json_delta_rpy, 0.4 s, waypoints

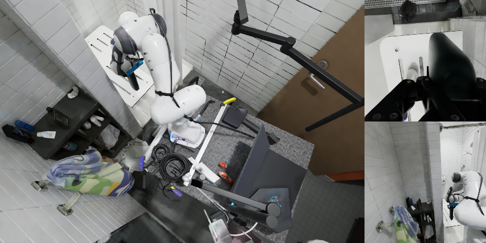R 527 -226 29, 1 1 -100, 27 96 1, 44. Camera -177 304 1267, 15 -29 -94, -89 -46 0

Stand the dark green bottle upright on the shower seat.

{"arm": {"position": {"x": 134.4, "y": -24.8, "z": -95.6}, "rotation": {"roll": 0.9, "pitch": 0.3, "yaw": 5.1}, "grip": 0.05}}
